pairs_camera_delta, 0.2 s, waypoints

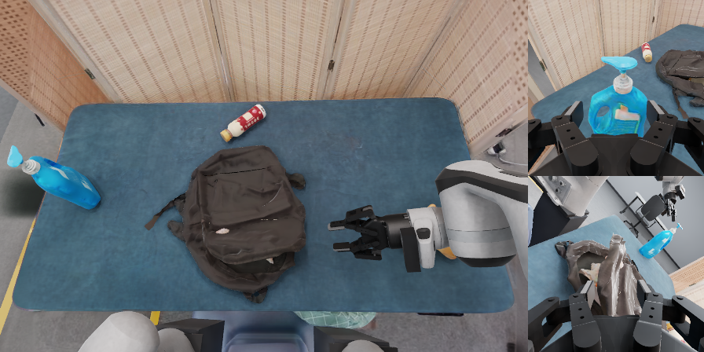R 173 143 668, -92 17 35, -30 -89 -36, 49. L -663 15 655, 64 -42 64, 70 65 -28, 72. Camera 856, -4 -41 -91

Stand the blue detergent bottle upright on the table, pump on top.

done
